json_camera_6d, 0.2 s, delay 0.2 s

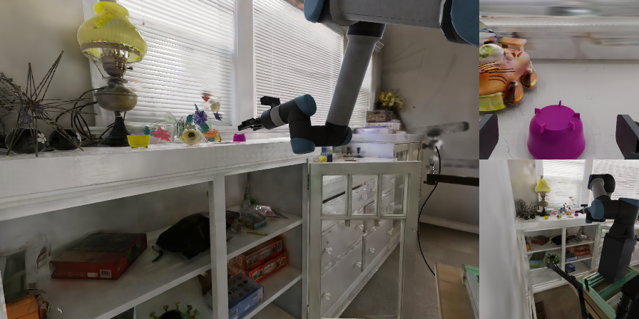R 33 -132 982, -68 18 71, 71 -9 70, 85. Camera 421, -2 -99 -11
{"arm": {"position": [0.033, -0.132, 0.982], "rotation": [-0.187, -0.980, 0.069, 0.709, -0.086, 0.700], "gripper": 0.085}}

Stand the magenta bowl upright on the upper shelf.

{"arm": {"position": [0.030, -0.124, 0.985], "rotation": [-0.194, -0.979, 0.065, 0.708, -0.094, 0.699], "gripper": 0.085}}
